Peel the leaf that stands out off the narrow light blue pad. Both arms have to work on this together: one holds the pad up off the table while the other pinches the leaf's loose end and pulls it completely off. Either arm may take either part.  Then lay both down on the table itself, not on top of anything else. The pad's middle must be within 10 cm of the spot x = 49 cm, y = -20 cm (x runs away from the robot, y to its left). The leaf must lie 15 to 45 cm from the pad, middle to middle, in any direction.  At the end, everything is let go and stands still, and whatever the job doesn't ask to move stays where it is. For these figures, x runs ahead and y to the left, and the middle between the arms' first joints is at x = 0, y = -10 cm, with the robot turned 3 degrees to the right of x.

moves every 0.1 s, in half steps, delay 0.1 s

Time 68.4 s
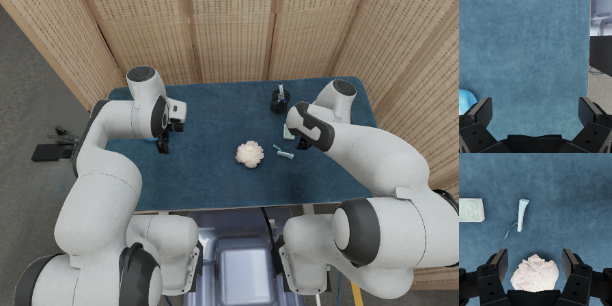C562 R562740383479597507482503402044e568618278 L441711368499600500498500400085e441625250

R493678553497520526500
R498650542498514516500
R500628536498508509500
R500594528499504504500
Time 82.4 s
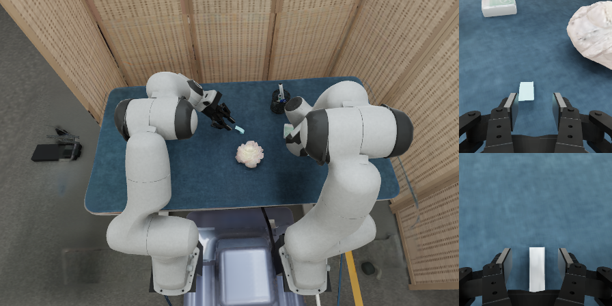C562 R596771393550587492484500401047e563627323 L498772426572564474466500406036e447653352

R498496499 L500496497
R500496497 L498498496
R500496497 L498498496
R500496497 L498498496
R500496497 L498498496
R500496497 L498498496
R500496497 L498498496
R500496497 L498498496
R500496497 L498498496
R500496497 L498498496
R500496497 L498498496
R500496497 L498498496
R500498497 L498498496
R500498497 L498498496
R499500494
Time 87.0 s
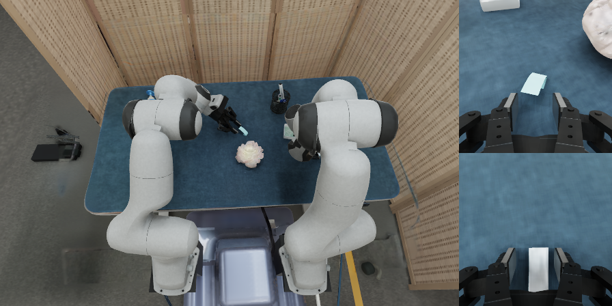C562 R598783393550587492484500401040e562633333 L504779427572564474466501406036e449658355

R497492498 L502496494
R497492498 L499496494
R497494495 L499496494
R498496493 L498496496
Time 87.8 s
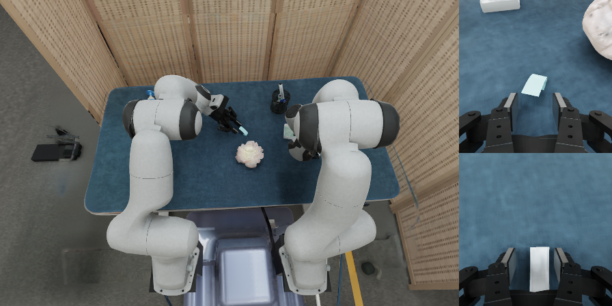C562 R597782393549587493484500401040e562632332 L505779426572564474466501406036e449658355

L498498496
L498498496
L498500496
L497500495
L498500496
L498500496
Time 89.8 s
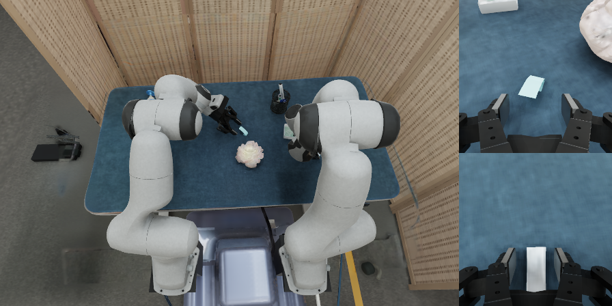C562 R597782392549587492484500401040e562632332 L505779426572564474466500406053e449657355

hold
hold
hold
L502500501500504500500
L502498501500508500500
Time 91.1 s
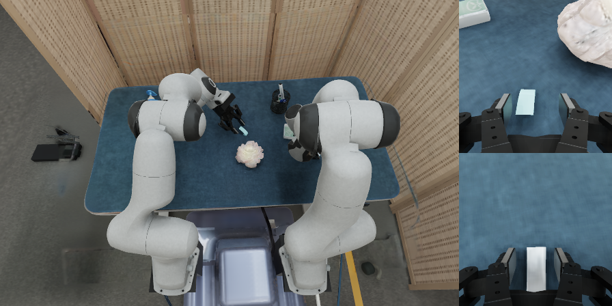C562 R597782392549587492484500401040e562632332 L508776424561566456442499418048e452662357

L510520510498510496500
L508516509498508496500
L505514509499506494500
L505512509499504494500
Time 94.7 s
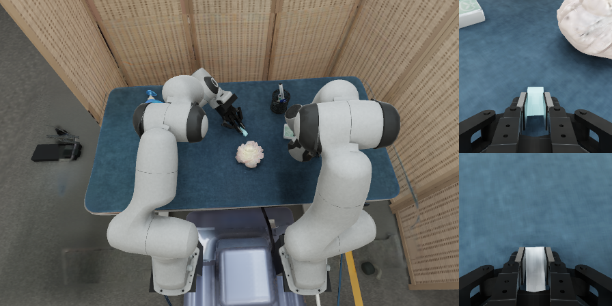C562 R597782392549587493485500401019e562632332 L509779425560564453438500421016e453667359

R500500500500500500482
R500500500500500500482
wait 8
R500494500 L499498502
R500488500 L499494502
R497468500 L496484502
R493450502 L494474501499498502500
R478428505503500512490 L490460500487482510500
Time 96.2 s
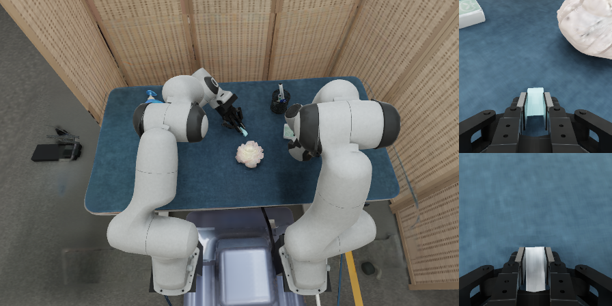C562 R598780393550586492485500401019e562631330 L509778425560564453438501421016e452667359

R464412507503502525490 L487448497475468519500
R445410505506502541490 L485440493463450527500
R436414500506502551490 L483436489454440532500
R427426499508500555490 L483434486447428535500
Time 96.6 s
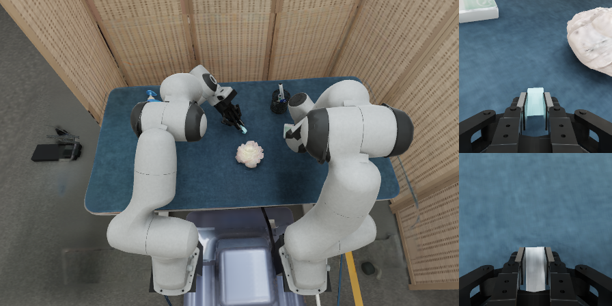C562 R590767398534594494486499401019e565625320 L507771426562565456460477411016e452662357

R418440501508500557490 L484436485442422538500
R411456506509500556490 L488440483435414540500
R407468511509500556490 L491442483432410541500
R406478515511500554490 L491444483427404541500
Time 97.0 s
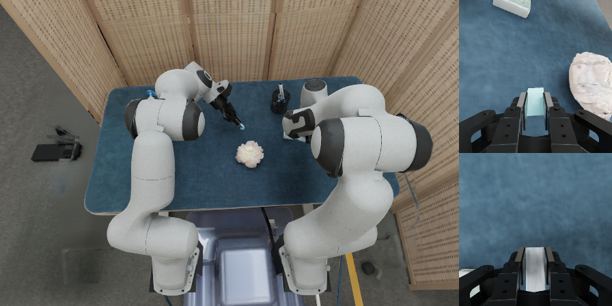C562 R576760400505600497488498401019e566622313 L505764426566565462507444418016e451654352

R410484518511502554490 L491444483422402540500
R411486522510502551490 L489444481418398540500
R414488529510502551490 L488442480417396537500
R414490531509502553490 L489444479414396534500
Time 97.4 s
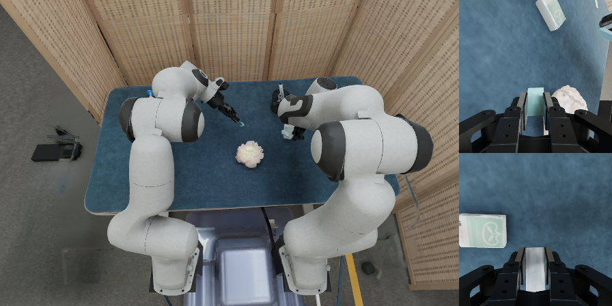C562 R563758402481598501489499401019e566622312 L503758425569564468549425456016e452647347

R413494536506502553490 L490442474414396531500
R415504540506502553490 L492444471412396527500
R417512544506502553490 L496444469412396525500
R417520547506502553490 L507450465413400520500
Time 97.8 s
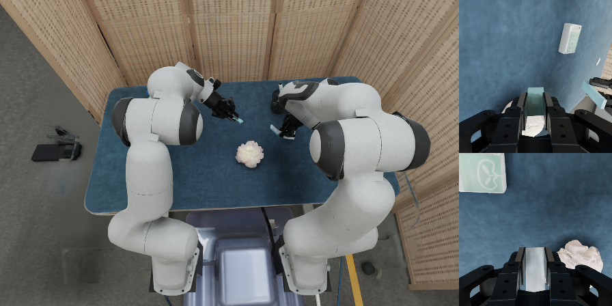C562 R546755406451587504491500400019e566623316 L501750422574564477567433531016e452639340

R417524547505502552490 L515454461414404519500
R423524546504502549490 L527464465418408514500
R428524545506502548490 L535474469422412512500
R441522543504504534490 L534480476427418509500
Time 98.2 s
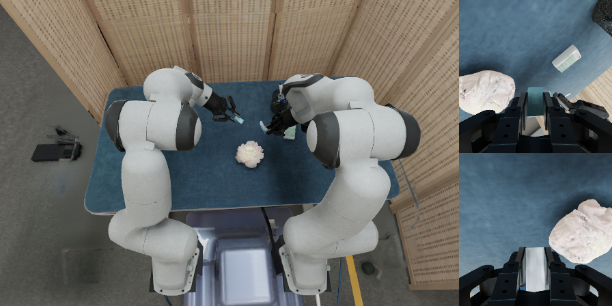C562 R533757410431572505493500400019e566627324 L505747418577562485546464581016e452634333

R452522538503506522490 L529486482431424507500
R467518532501506511490 L521486489438432504500
R475512526501506508490 L513486493445440502500
R488508521501506506490 L507486498464458500500
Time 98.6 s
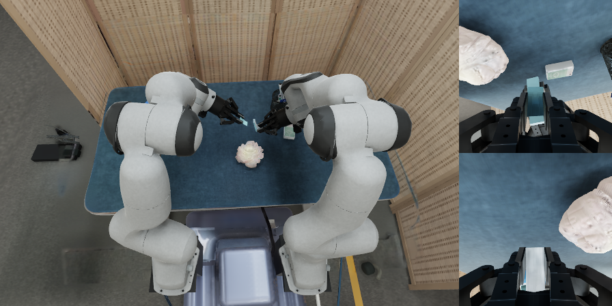C562 R527758413427568505493500400019e566629328 L508747416578562489520492598016e453632331

R499508517502506504490 L504486498481474498500
R504508514500508503490 L501484498491484498500
R504510514500508503490 L501484498497490498500
R504510511500508503490 L503484500497492498500
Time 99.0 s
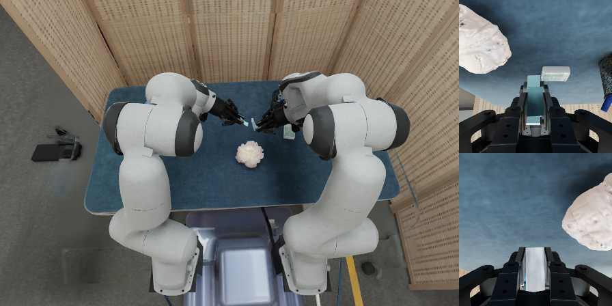C562 R526758414427568505493500400019e566630329 L508747416579561491512500599016e453632330

R504510511500508503490 L503484500500492497500
R505512509 L504486498500494497500
R507510508 L502490497
R505508507 L501494498
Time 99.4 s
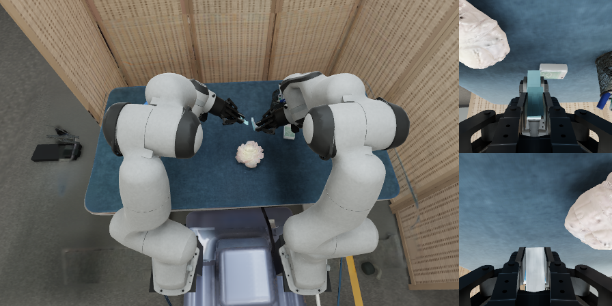C562 R527759415426567507491500400019e566630329 L509745416580560493509500600016e454631329

R503504505
hold
L500504503
L500504503
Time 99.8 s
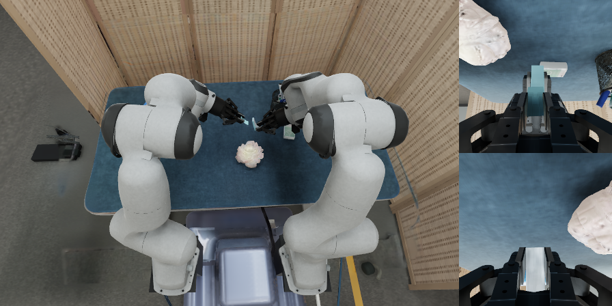C562 R527760415426567508490500401019e566631330 L508744416580560493508500600016e453631328

L500504503
L500504503
L500504503
L500504503
L500504503
L500504503
L500504503
L500504503
L500504503
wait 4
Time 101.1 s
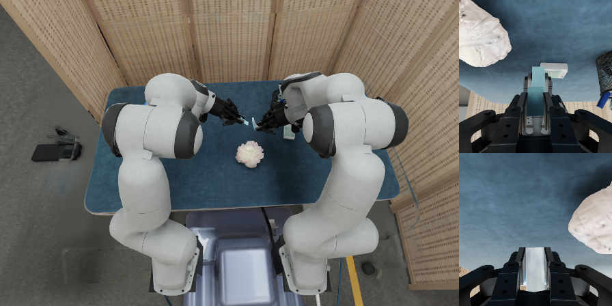C562 R527759415426567508490500401019e566631330 L508745415580560493508500600016e454631328

hold
hold
hold
hold
hold
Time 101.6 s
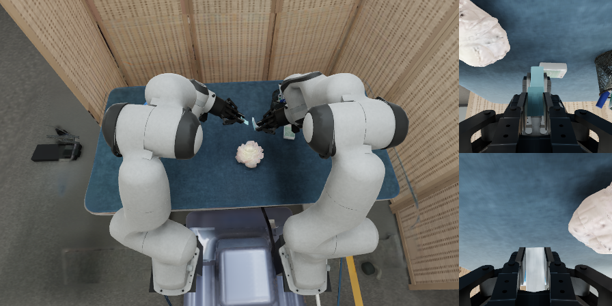C562 R527759415426567508490500401019e566631330 L508745416580560493508500600016e454631328

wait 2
L501498498
L504496501500500497500
L510492500499502492500
L514490501498502486500
L516490500500502487500
L516492500500502490500
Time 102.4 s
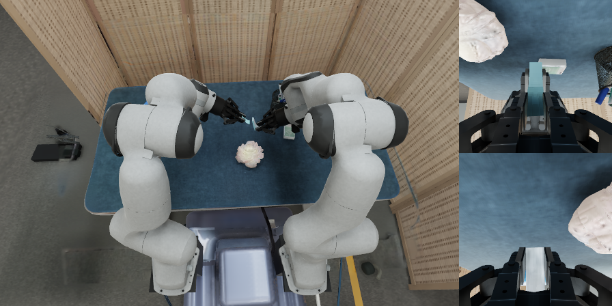C562 R527759415426567508490500401019e566631330 L510744417582557494508500600016e454631329

L514494498501502493500
L514492496499504494500
L511492496
L508492496
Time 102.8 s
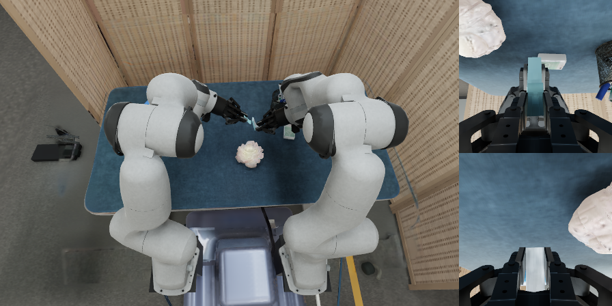C562 R527760415426567508490500401019e566631330 L512744416583555493509499600016e454632329

L507494498
L505496497
L502496497
L502496497
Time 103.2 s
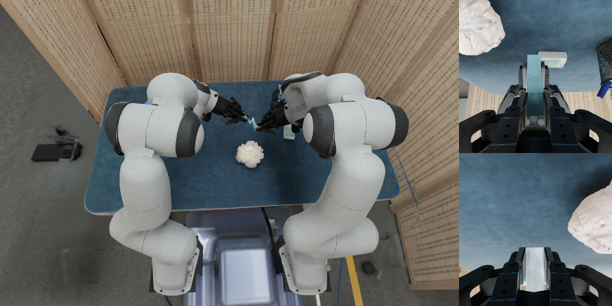C562 R527759415426567508490500401018e566631330 L513743417583555493509499600016e454632329

L502496497
L502496497
hold
hold
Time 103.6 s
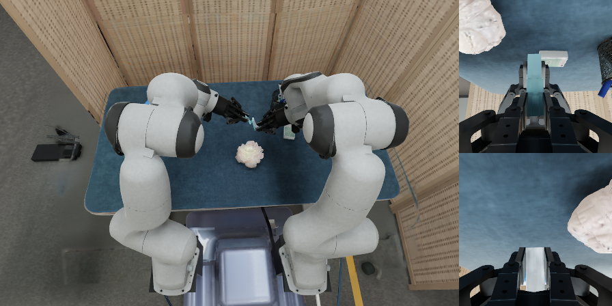C562 R527759415426567508490500401018e566630330 L513743416583555492510499600016e454632330

hold
hold
hold
hold
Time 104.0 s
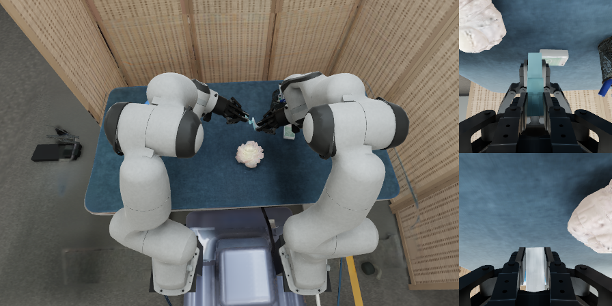C562 R527759415426567508490500401018e566630330 L513743416584554492510500600016e454632330

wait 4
L497502500
L497502500500500497500
L494502501499500494500
L493502502499500489500
L493504502500500487500
L492506504500500487500
L495506503500500490500
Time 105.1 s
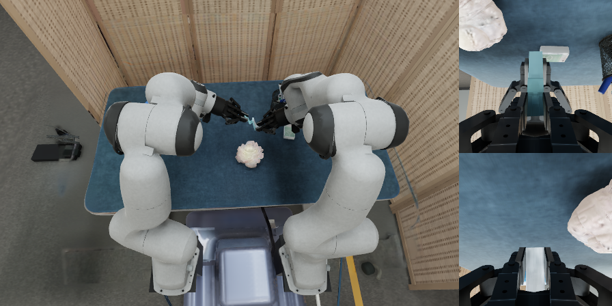C562 R527759415426567508490500401018e566630330 L512743416587549492509500600016e453633331

L496504502499500492500
L499502502501500493500
L499500502501500493500
L499500502501500493500
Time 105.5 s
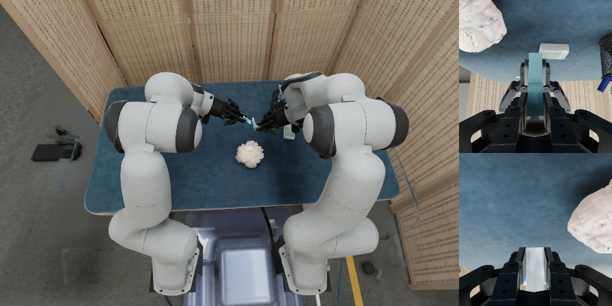C562 R527759415426567508490500401018e566630330 L511744416589546492509500600016e452634333

hold
hold
hold
hold
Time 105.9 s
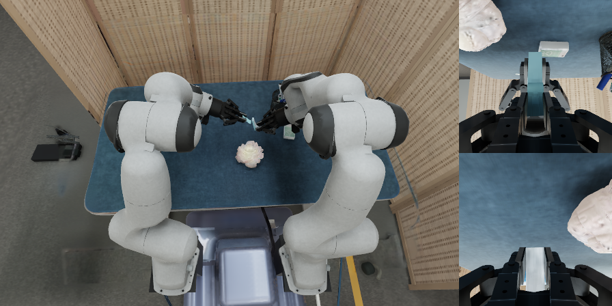C562 R527759415426567508490500401018e566630330 L511744417589544492509500600016e452634334

hold
L503500500
L503500500
L504500498
L506500499
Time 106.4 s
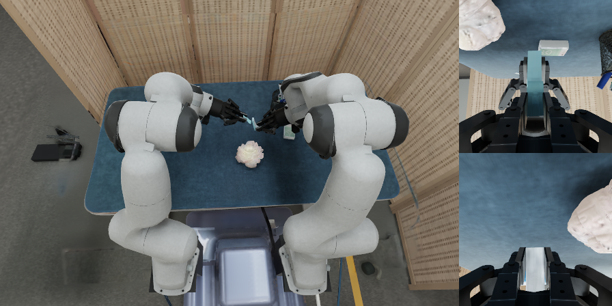C562 R527759415426567508490500401018e566630330 L512744416590544492509500600016e452635334

L506500499
hold
hold
hold
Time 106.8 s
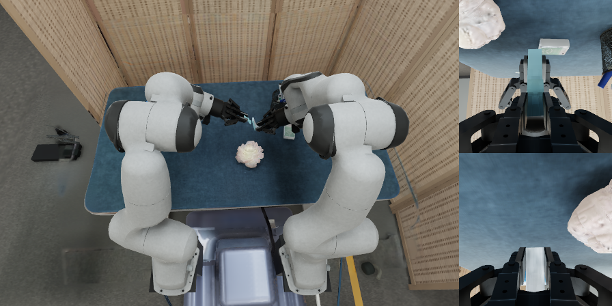C562 R527759415426567508490500401018e566630330 L512744417590544492509500600016e452635334

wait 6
L497502500
L494502501
L493502502
L492502501
L490502500
L489504501
L490502500
L490502500
L493502499
L493502499
L493500499
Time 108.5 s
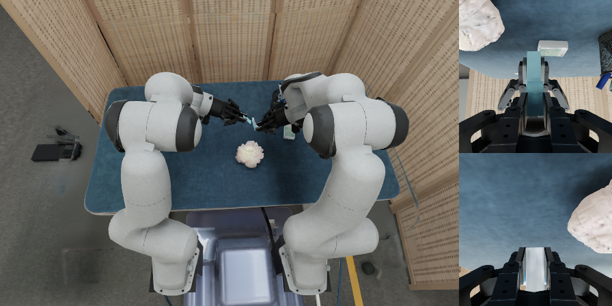C562 R527759415426567508490500401018e566630330 L511744417590544492509500600016e452635334

L494500498
L497500498
L498500496
L501500496
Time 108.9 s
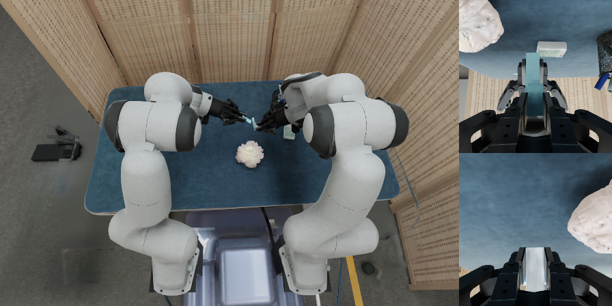C562 R527759415426567508490500401018e566630330 L511744417590544492509500600016e452635334

L501498496
L501498496
hold
hold
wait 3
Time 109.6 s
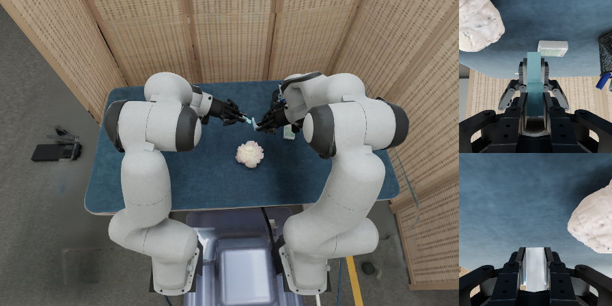C562 R527759415426567508490500401018e566630330 L511744417590544492509500600016e452635334

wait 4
L497500500
L497500500500500497500
hold
L496500502499500494500
L496502502501500493500
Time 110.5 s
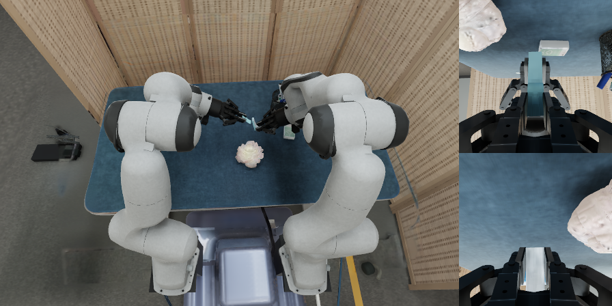C562 R527759415426567508490500401018e566630330 L510744416590543491510500600016e452635334

L498504503499500492500
L498506503499498492500
L499506507499498492500
L501504508500498490500
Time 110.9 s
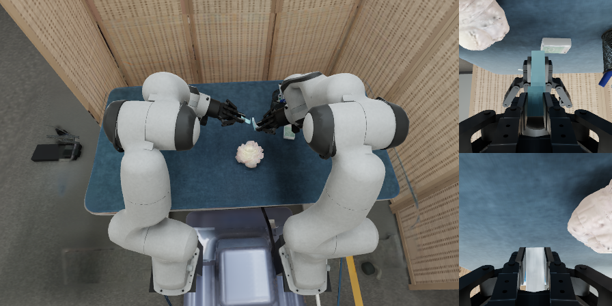C562 R527759415426567508490500401018e566630330 L509744415591540490511501599016e451635335

L503502510500498490500
L504502511500496490500
L506502512500496490500
L507500513502496491500
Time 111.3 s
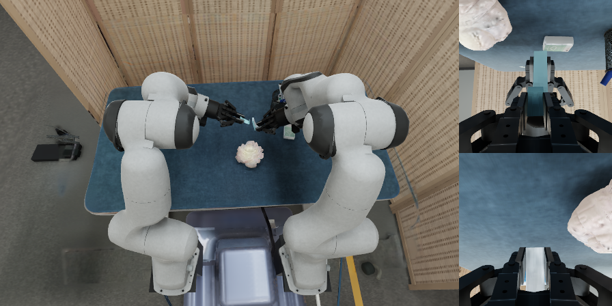C562 R527759415426567508490500401018e566630330 L508744415592537489512501599016e450636336

L507500513501494493500
L509500515501494493500
L507500511501496496500
L505502507
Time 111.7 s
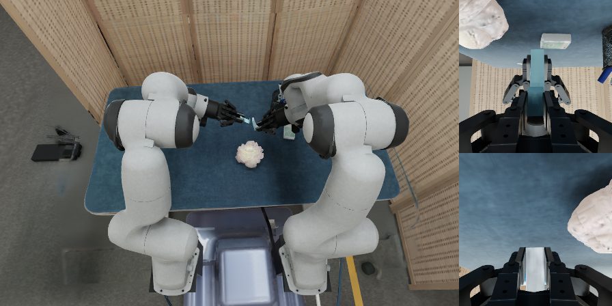C562 R527759415426567508490500401018e566630330 L509744416593535491510500600016e450637337

L502500504
hold
hold
hold
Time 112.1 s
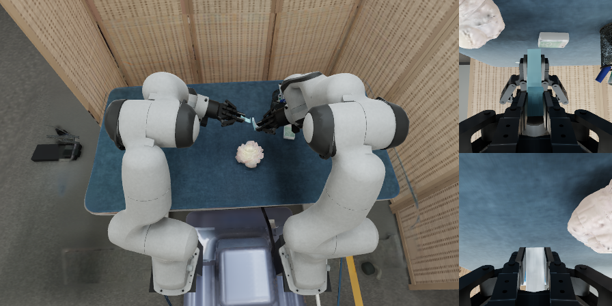C562 R527759415426567508490500401018e566630330 L509744417593534491510500600016e450637338

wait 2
L502500497
L504500495
L504500495
L504500495
L504500495
L505500497
L505500497
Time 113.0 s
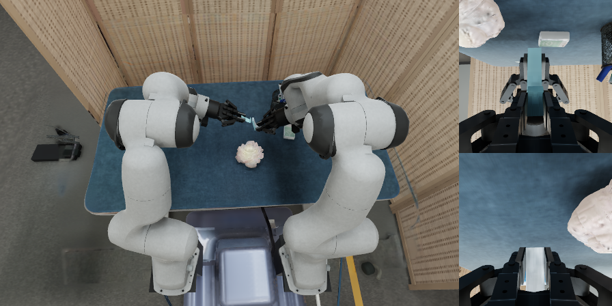C562 R527759415426567508490500401018e566630330 L510744417594534491510500600016e450637338

L504500495
L502500497
L501502496
hold
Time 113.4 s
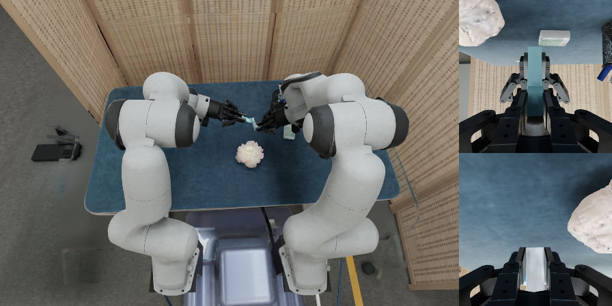C562 R527759415426567508490500401018e566630330 L511744417594534491510500600016e450637338

hold
hold
hold
hold
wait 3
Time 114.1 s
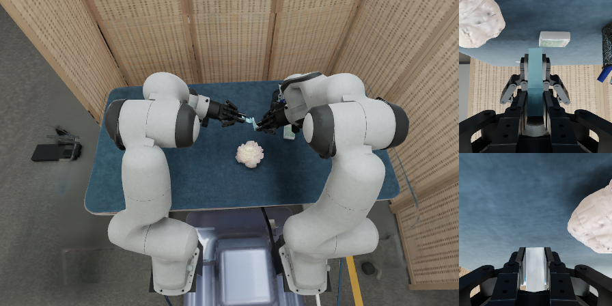C562 R527759415426567508490500401018e566630330 L510745416594534491510500600016e451637338

L501496498
L501496498
L500494500
L498496499
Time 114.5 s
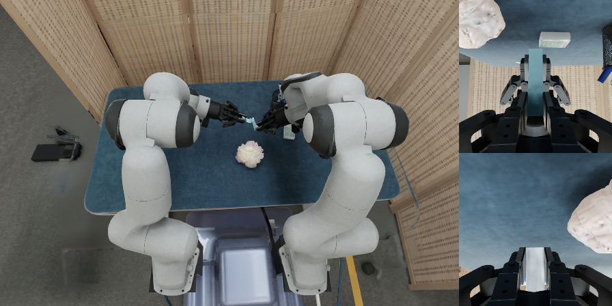C562 R527759415426567508490500401018e566630330 L511744416593535491510500600016e451637338

L498496499
hold
hold
hold
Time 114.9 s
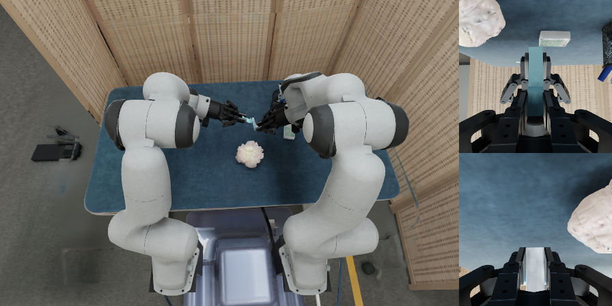C562 R527759415426567508490500401018e566631330 L511744416593535491509500600016e451637337

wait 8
L500498500
hold
L499496502
L499496502
L500494500
L500494500
L500494500
L500496500
hold
hold
hold
hold
hold
hold
hold
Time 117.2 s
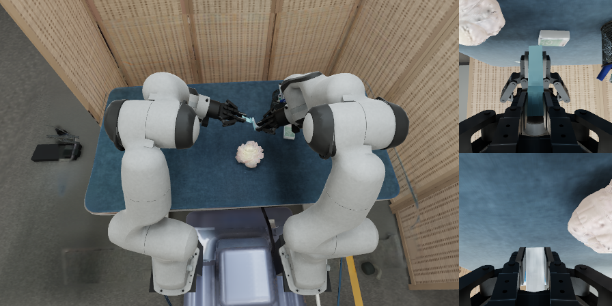C562 R527759415426567508490500401018e566631330 L511743416593535491509500600016e451636337

L500500500500500503500
hold
L498500499501500506500
L497502500501500508500
L496504499501500511500
L495506496501502511500
